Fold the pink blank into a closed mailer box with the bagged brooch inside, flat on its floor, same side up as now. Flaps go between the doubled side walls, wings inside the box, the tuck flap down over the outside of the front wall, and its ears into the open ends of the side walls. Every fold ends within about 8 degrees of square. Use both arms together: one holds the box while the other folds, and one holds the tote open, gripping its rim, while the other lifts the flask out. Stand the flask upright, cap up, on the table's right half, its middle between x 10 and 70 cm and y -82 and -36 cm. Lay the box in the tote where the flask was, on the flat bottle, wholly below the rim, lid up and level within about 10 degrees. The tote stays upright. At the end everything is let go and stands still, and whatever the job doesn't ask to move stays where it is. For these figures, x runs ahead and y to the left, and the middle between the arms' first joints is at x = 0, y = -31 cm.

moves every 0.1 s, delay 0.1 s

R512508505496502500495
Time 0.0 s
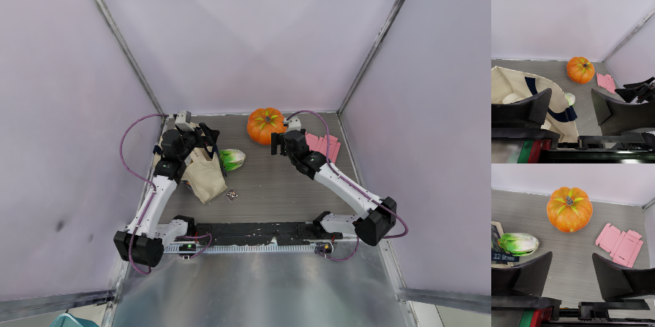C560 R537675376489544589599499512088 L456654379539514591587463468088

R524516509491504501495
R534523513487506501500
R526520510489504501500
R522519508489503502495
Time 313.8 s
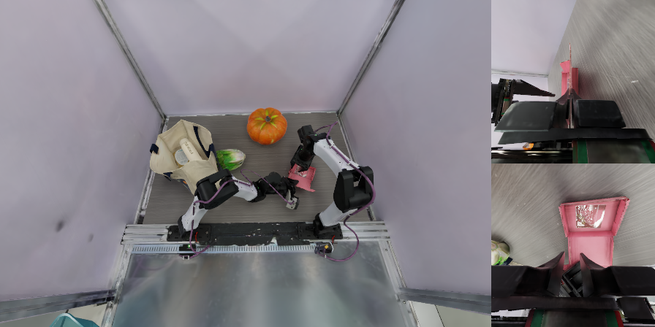C560 R558713363498598518585510449033 L559721346594530514480586453001

R515489503498492497506
R516489505498493497505
R515490506499494497500
R513490506499494498500
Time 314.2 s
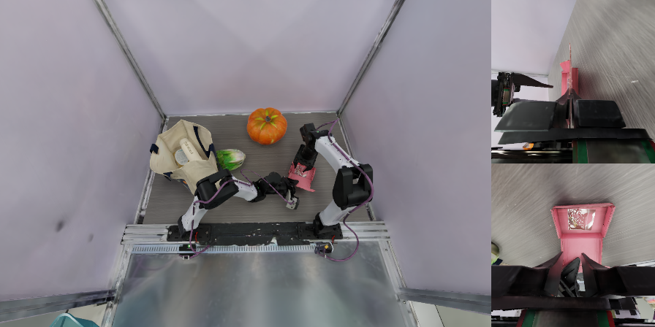C560 R562713363503599513588504453039 L559721346594530514480586453001

R512490506499494498500
R512490507499494499500
R512490507500494499500
R509490506500495500500
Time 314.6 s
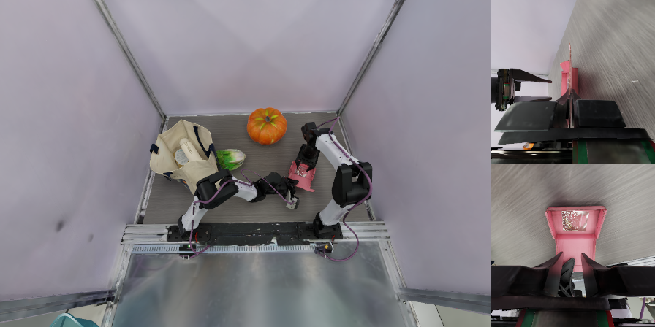C560 R565713363506599510590499456039 L559721346594530514480586453001

R505490507501496500500
R503491507502497501500
R502491507503498502500
R501491507503498502500
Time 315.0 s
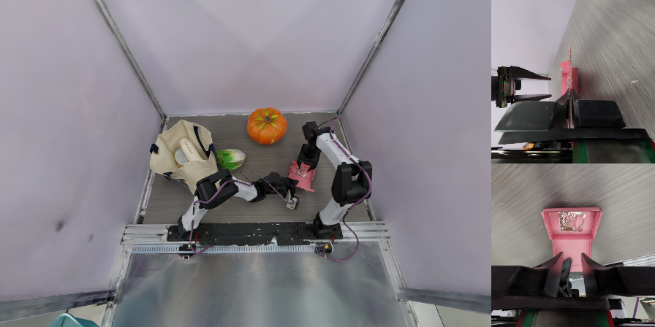C560 R567712363507599508591497458039 L559721346594530514480586453001

R501491507503498502500
R500492507503498502500
R499494505502499502500
R498497502
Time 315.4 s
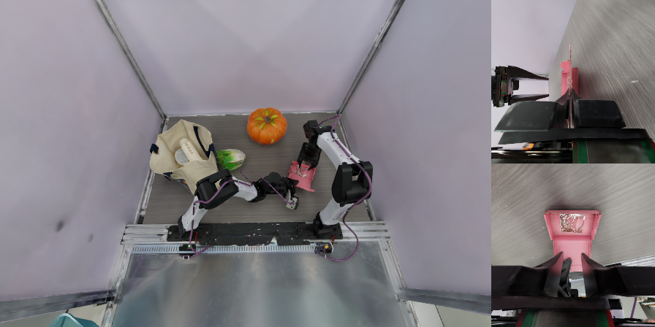C560 R567711364507599510591498459039 L559721346594530514480586453001

R498498500
R498499500
R498499500
R498499500
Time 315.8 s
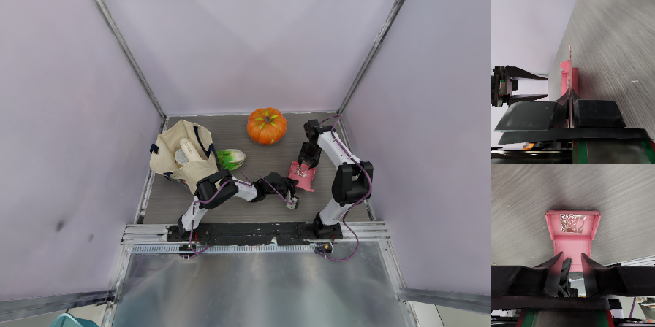C560 R567710364506599511592499460039 L559721346594530514480586453001

hold
hold
hold
hold
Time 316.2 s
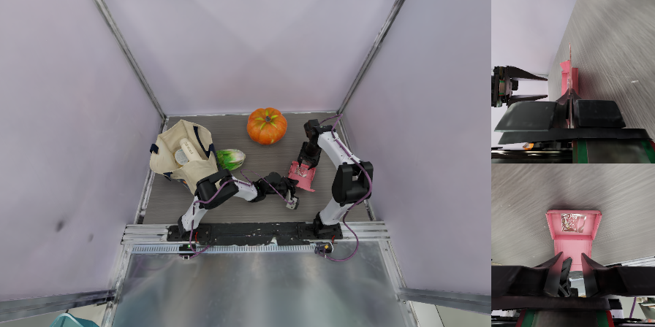C560 R567710364505599511592500460039 L559721346594530514480586453001

R497508493500500500519
R495516486500500500519
R493523480500500500525
R492527477500501500513
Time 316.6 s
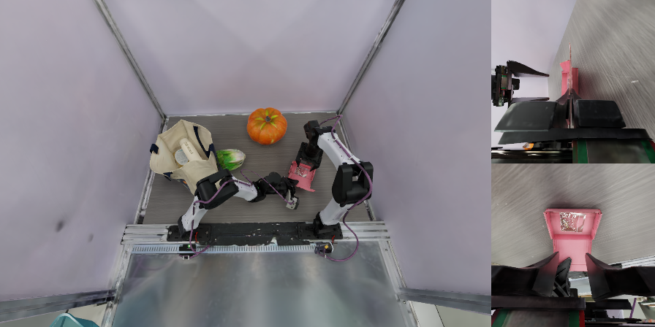C560 R567712362505599509592499460059 L559721346594530514480586453001

R489524484502501500509
R488522490503501500500
R489516497503501500500
R489511501503501500500
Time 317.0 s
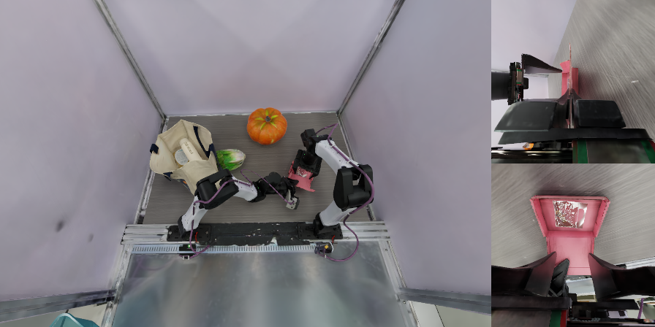C560 R565718357505600508592498460069 L559721346594530514480586453001

R490507503503502500500
R490506502
R493506500
R495506499
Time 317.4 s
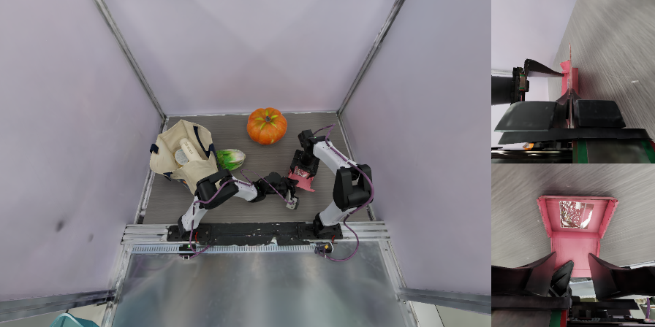C560 R562719357504599510592500460069 L559721346594530514480586453001

R502506497
R507506495
R512506493
R515507490
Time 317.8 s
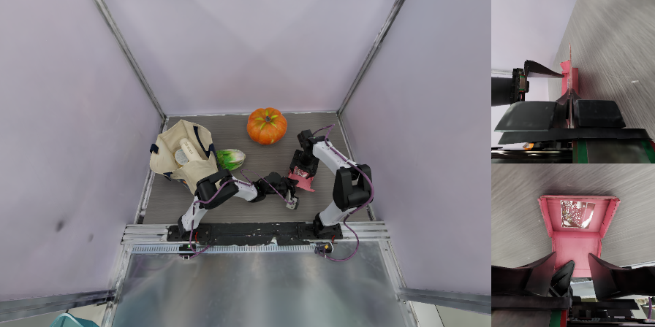C560 R562719357504599510591500460069 L559721346594530514480586453001

R516506490
R514505491
R509505493
R505506494
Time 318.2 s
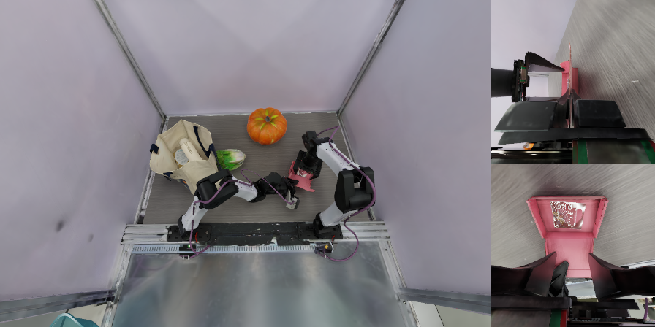C560 R566719356505599510591500458069 L559721346594530514480586453001

R499506496
R495506498
R495501503
R497497508
R498491513
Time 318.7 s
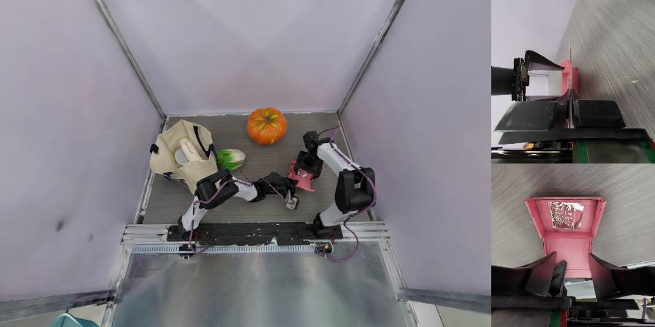C560 R567719356505599511591500458069 L559721346594530514480586453001

R500488517
R501493510
R501499502497499499500
R501504496496499499500
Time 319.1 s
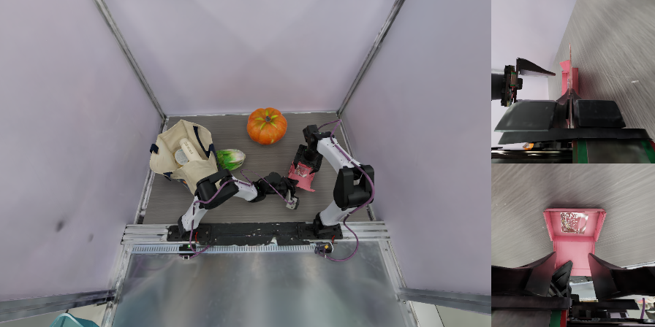C560 R566714362504599514591502459069 L559721346594530514480586453001

R501505495497499499500
R500504497
R500504499
R500504499
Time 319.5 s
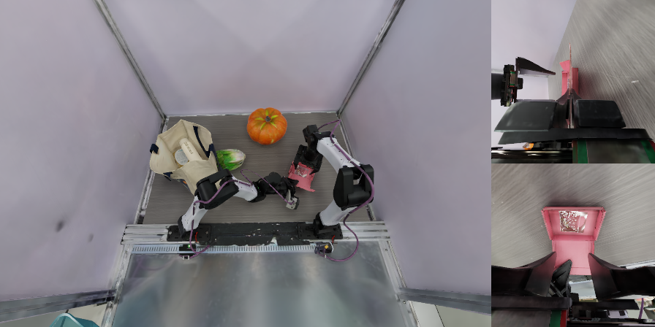C560 R566715361505599512591501459069 L559721346594530514480586453001

R500504499
R501502499
hold
hold
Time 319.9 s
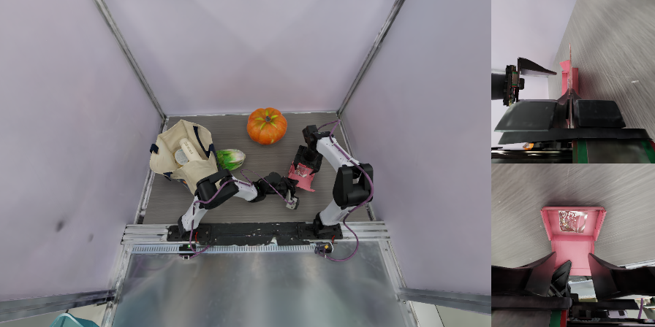C560 R566715361505599511591500459069 L559721346594530514480586453001

R496505493
R493508487
R493509486
R492509486
R492506492503502500500
R493506494504502500500
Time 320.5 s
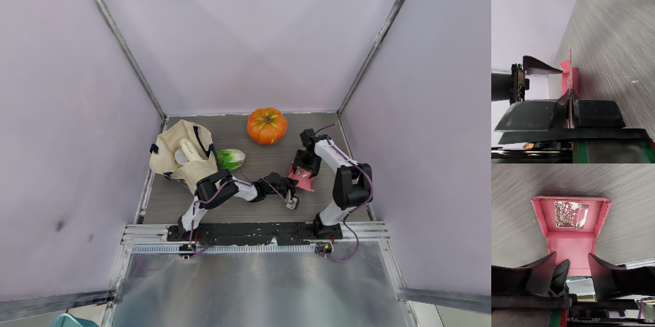C560 R565719357505600507592498461069 L559721346594530514480586453001

R495504497503502500500
R494502500503503500500
R493500503504503500500
R493500502503503500500
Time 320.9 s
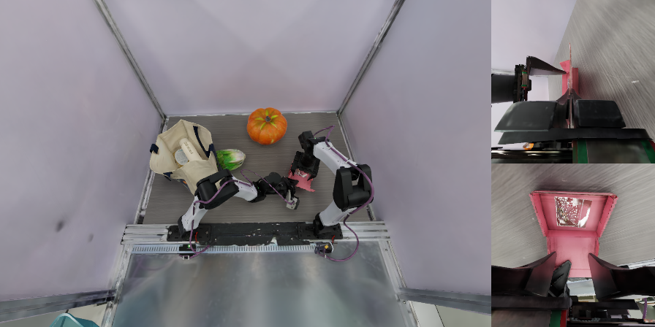C560 R563720356505600508592498461069 L559721346594530514480586453001

R494500502503502500500
R495500503503503499500
R494500504503503499500
R493500504502502499500
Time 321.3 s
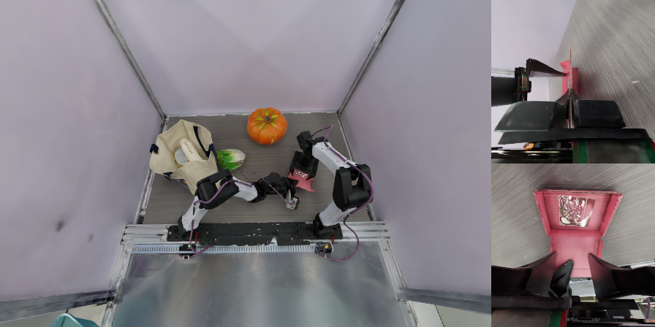C560 R562720356505600508592499461069 L559721346594530515480586454001

R496500504502502499500
R498500505502503499500
R499500505502503499500
R499500505502503499500
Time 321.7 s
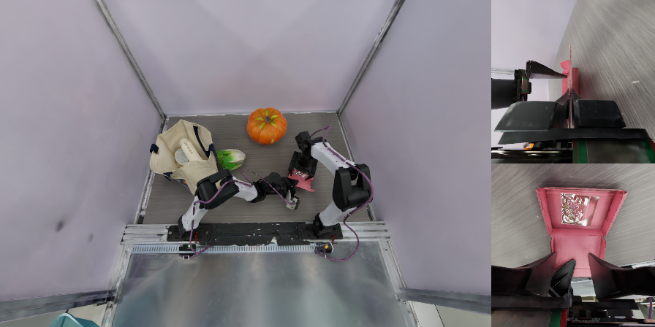C560 R561720356505600508592499461069 L559721346594530515480586454001

R499499505503503499500
R499499505503502499500
R499499504
R499499503
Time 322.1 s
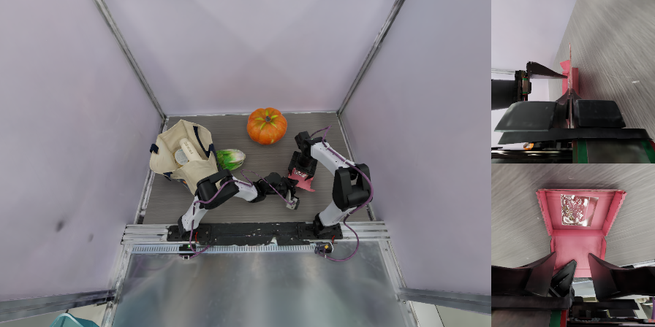C560 R560720356505599509591499460069 L559721346594530515480586454001

R500499502
hold
hold
hold
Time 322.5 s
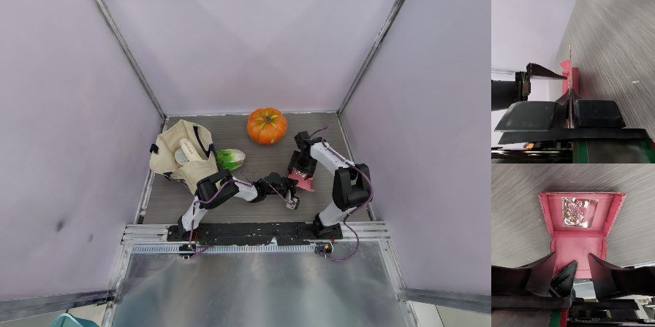C560 R560720357506599510591499459069 L559721346594530515480586454001

hold
R504499498
R508499497
R512494501
R514489505
R517483511
R517478517
R513484510
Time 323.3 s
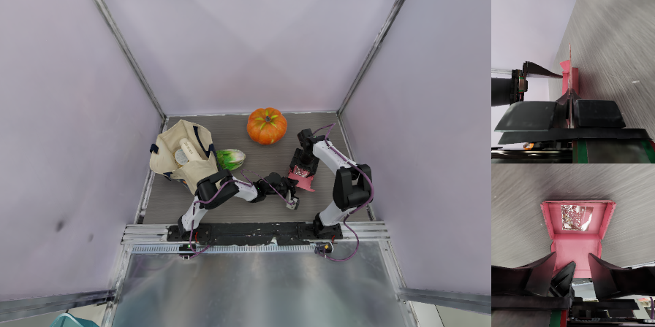C560 R563717361506599514591501458069 L559721346594530515480586454001

R509495500495497500500
R505504491493497500500
R504504491494498500500
R503503494495498501500
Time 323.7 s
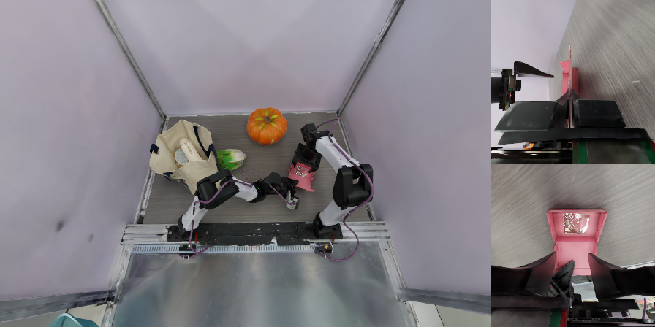C560 R565714363506599515591501458069 L559721346594530515480586454001

R503503495496498501500
R502502496496499501500
R500501497
hold
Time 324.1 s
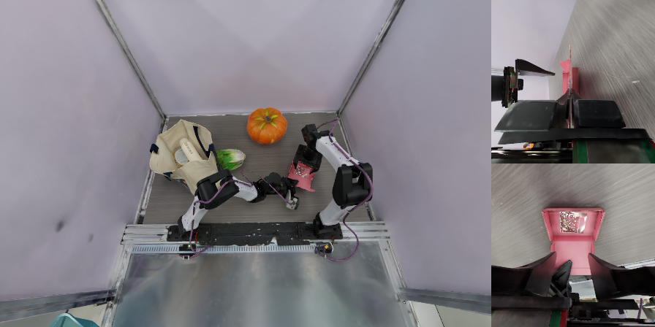C560 R566715362506599511591499459069 L559721346594530515480586454001

hold
hold
hold
hold
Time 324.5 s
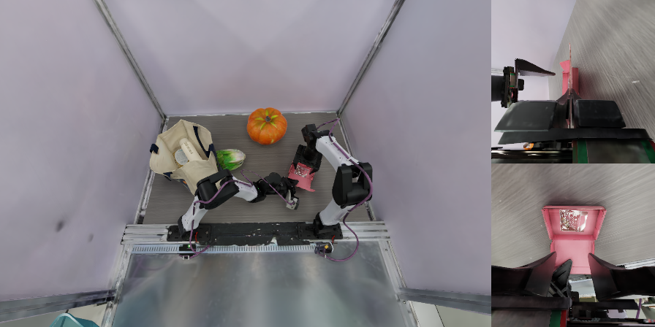C560 R566715362505599510592499460069 L559721346594530515480586454001

hold
hold
R508489507500493501487 L500498500
R515477514500485502487 L500497500
R515478514500485502490 L500496500
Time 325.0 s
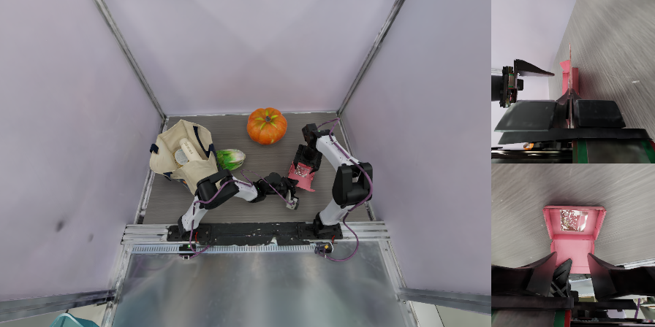C560 R567713363504599511592500462062 L559721346594530515480586454001

R517483512498480502484 L500494500
R518490507495476503485 L500493500
R521497510494473504475 L501490500495499502499
R524502514495471504485 L502488501490498504499
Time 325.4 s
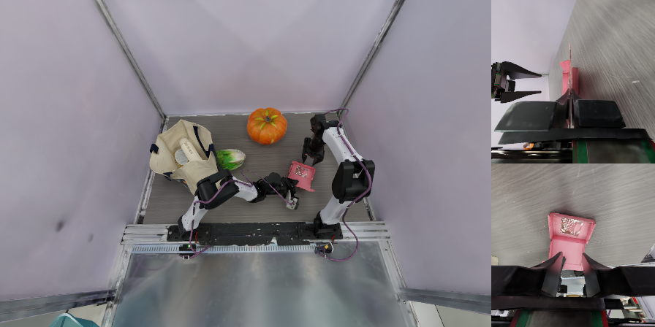C560 R573706369500599512597503477041 L559721346594530515480586454001

R523514514496469504476 L503486500485496506499
R521523514496468505485 L504485499481494507499
R519532514497470505475 L504485498481492506499
R516533515499473505485 L503487497482491505499
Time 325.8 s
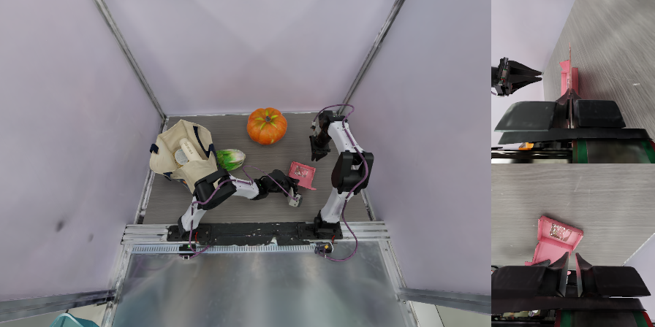C560 R581711374494600506600505501012 L560719347592536514477580444001

R512530515501477504492 L503488496485491504499
R508522515503482504500 L501489497488492503499
R503513512504488503500 L501489496486489503499
R500506509504492502500 L502488495483486504499
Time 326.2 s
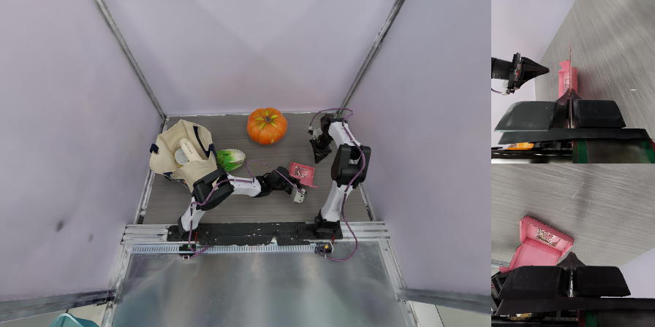C560 R586719377490600501597509520000 L561718347590542516478572434001

R498502506503495502500 L503488493480483504499
R497502504502497501500 L503488492478481504499
R497501504 L502488491478481502499
R497501504 L502489492478480502499
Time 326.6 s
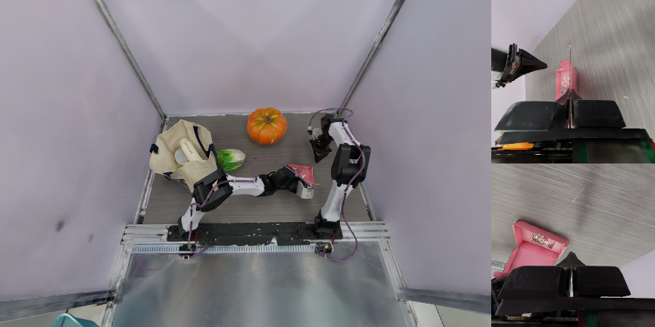C560 R587720378490599502596510525000 L562716346585548522487560421001

R497501503 L501490493478480500499
R497501502 L501490496478480500499
R498501501 L502489500479480498499
L507482503481480494499
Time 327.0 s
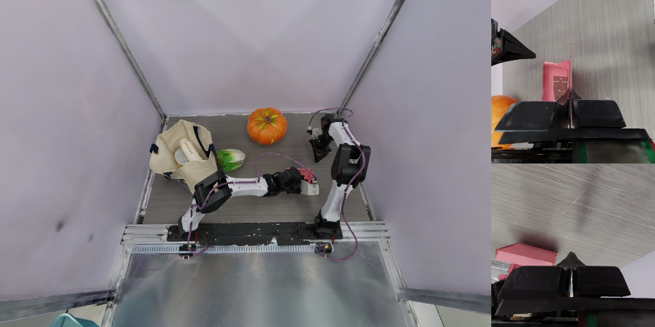C560 R586720378489599503596510526000 L560719342577559524498541409001

L512473504483482490499
L512473504483483489499
L512474506483486488499
L512474508482487487499
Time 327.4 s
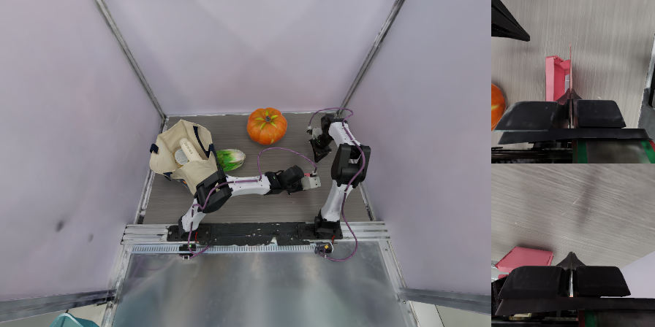C560 R586720378489599503596510526000 L559719342571564527515524404001

L511475510482490486499
L512475511482493486499
L513475510488496487499
L514476507493499489499
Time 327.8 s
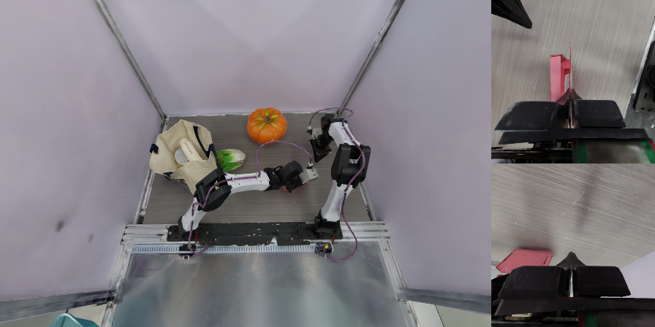C560 R586720378489599503596510526000 L558718344571566524527506404001

L515476505498500490499
L515476505500501491499
L515476505501501491499
L515476504501502491499
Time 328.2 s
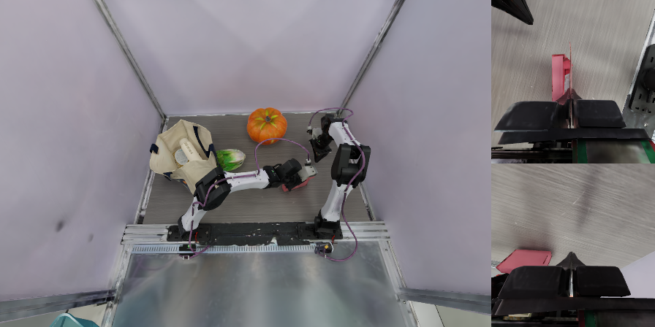C560 R586720378489599503596510526000 L558718344572566522529501404001

L515476504501502491499
L515477504502502491499
L514477504503502492499
L513479503503501492499
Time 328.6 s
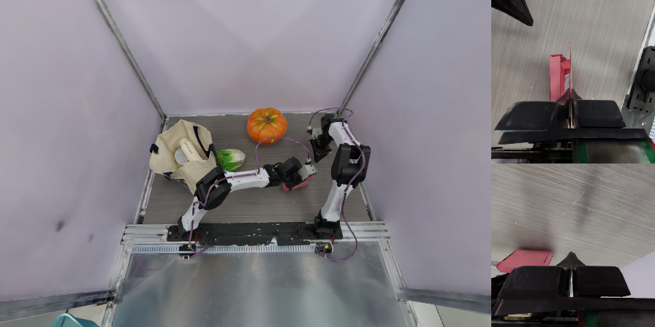C560 R586720378489599503596510526000 L559718344572566521528499404001

L510482503503501493499
L508486503503500495499
L505490502502500496499
L503492501502500498499
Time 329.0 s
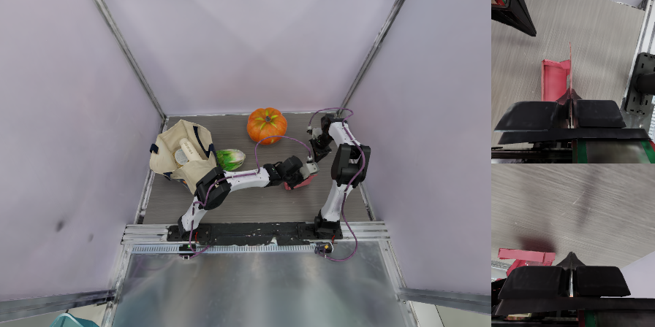C560 R586720378489599503596510526000 L561715345575562521527499404001

L501493501
L500495500
L500495500
L500496500
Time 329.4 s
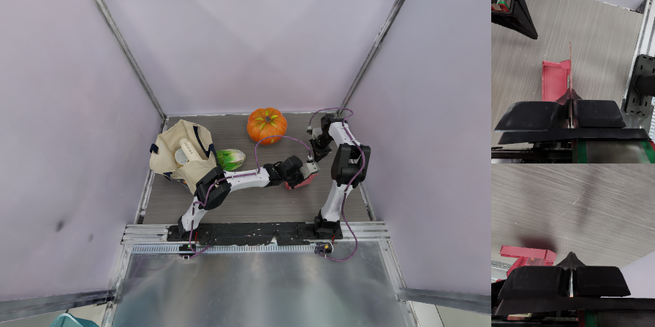C560 R586720378489599503596510526000 L562714345576561521527499404001

L500496500
L500496500
L500496500
L500496500
L499497500
L499498501
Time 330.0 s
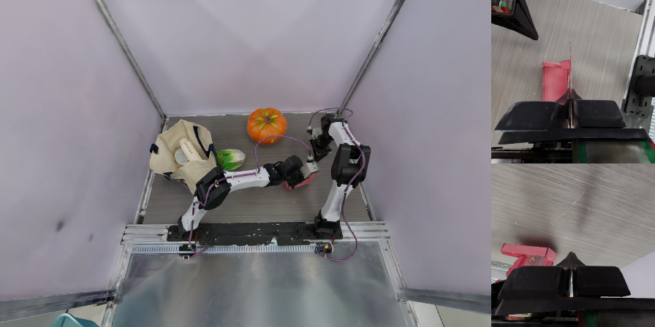C560 R586720378489599503596510526000 L562714345576561521528499404001

L498498500
L499498500
L499498500
hold
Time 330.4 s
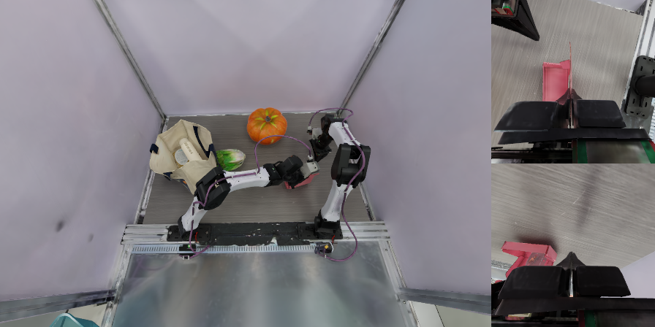C560 R586720378489599503596510526000 L562713346576561522528499404001

hold
hold
hold
hold
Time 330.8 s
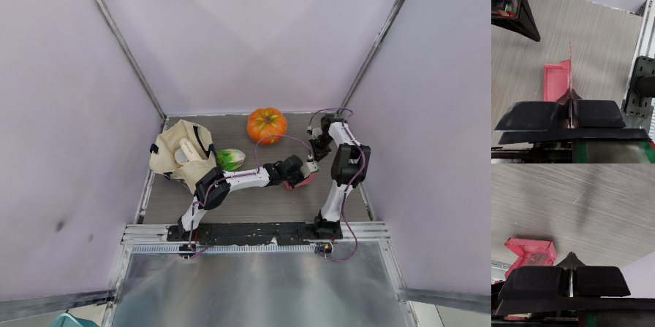C560 R586720378489599503596510526000 L562713346576561522528500404001

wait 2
L498503503493500498499
L497504507486500496499
L496505509479500494499
L496506513474500493499
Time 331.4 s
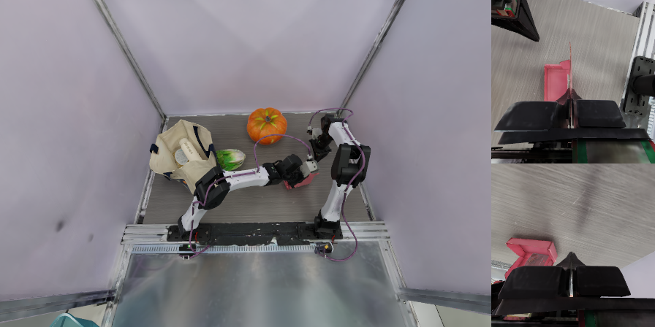C560 R586720378489599503596510526000 L561712346578560519527495404001

L497509510473500493499
L499514504474501495499
L500523498475502497499
L501529496476503498499
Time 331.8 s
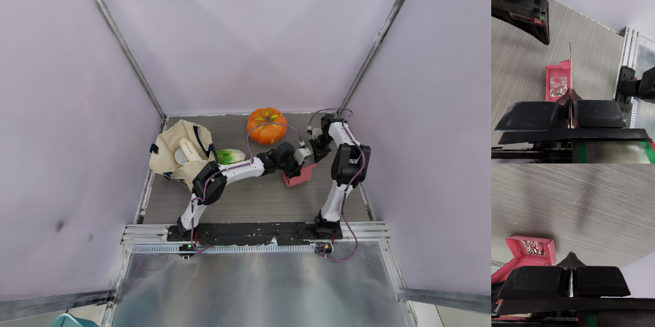C560 R586720378489599503596510526000 L560707353583555511528476407001

L500532497475503499499
L499530500476502499499
L500526500481501499499
L500523497486501500499
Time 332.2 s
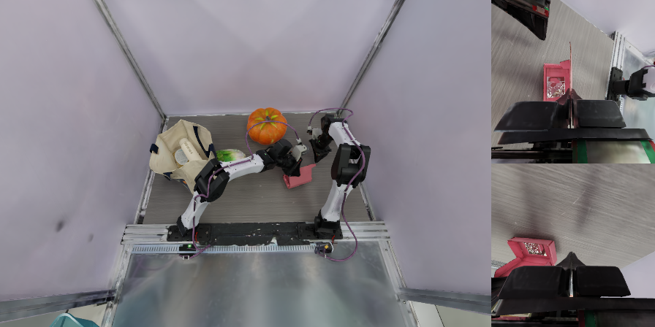C560 R586720378489599503596510526000 L560710353585553501526460412001

L501521495490502501499
L502522495491502501499
L502522496492501502499
L501523497493501502499
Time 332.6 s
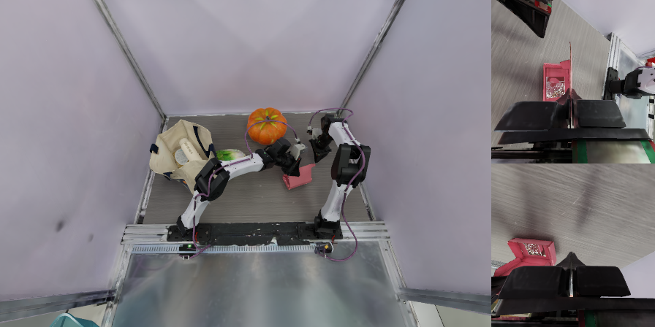C560 R586720378489599503596510526000 L560710353585552498525455414001

L501521499494500502499
L500514500496500501499
L500505501
L499501503
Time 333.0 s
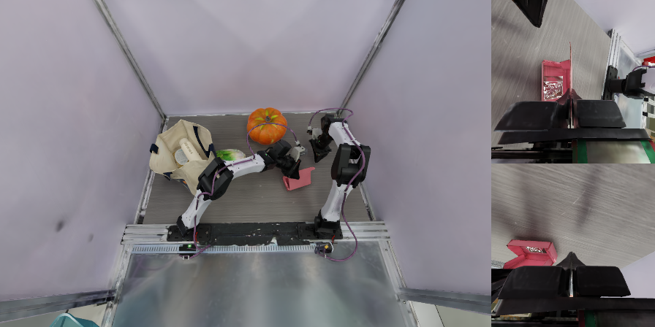C560 R586720378489599503596510526000 L560715352584553494525450417001

L499501502
hold
hold
L499502500
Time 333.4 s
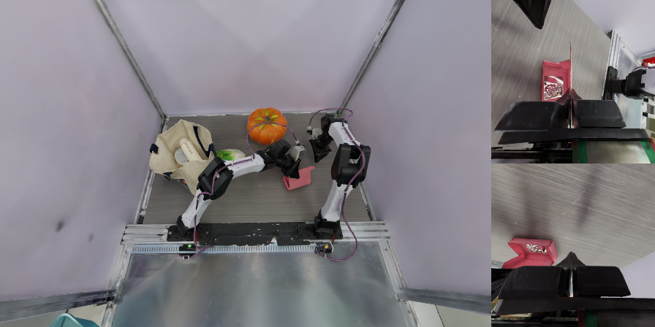C560 R586720378489599503596510526000 L560715352585553494525450417001

L499502500
L499502500
L499502500
L499502500
L499502499
L499502500
L499502499
L499502500
L499502499
L499502500
L499502499
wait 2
L498505503494500499499
L498509506487500497499
L497511508481500495499
L497513510476500494499
L497513509475500494499
L498514508475500495499
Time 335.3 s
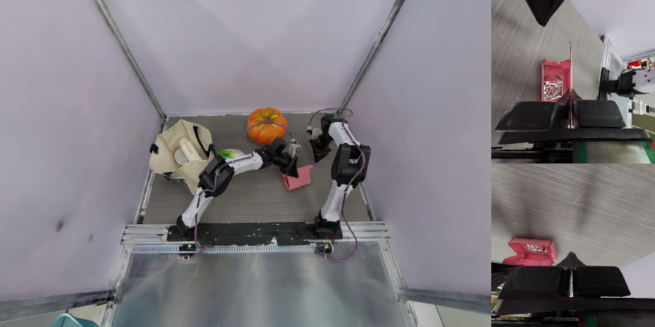C560 R586720378489599503596510526000 L559716355588545486521436426001

L499511505482500497514
L500508502489500500508
L501505500494500501506
L503494498496501499500
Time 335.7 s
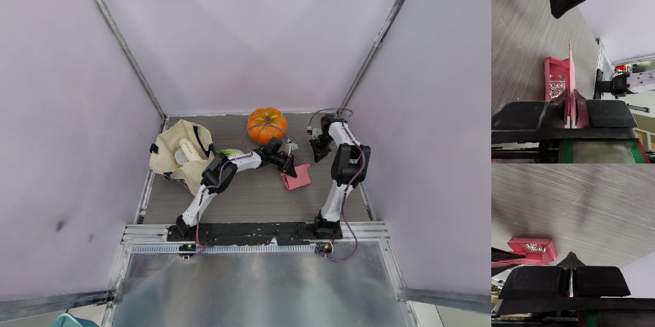C560 R586720378489599503596510526000 L558721357589541480521425437010

L503490498497501499500
L503490498497502499500
L503491498
L502492499499501499506
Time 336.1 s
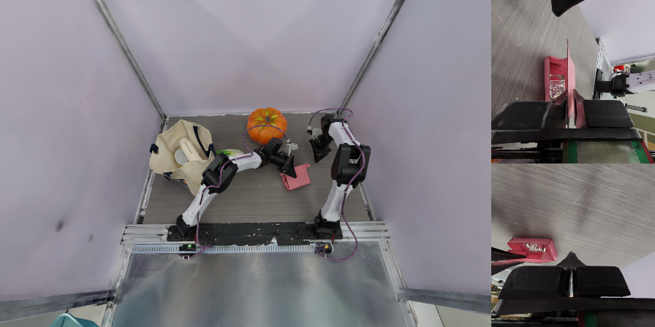C560 R586720378489599503596510526000 L558721357589540480520424438008

L500498498499501500506
L499501498499500501505
L499502498
L500501499
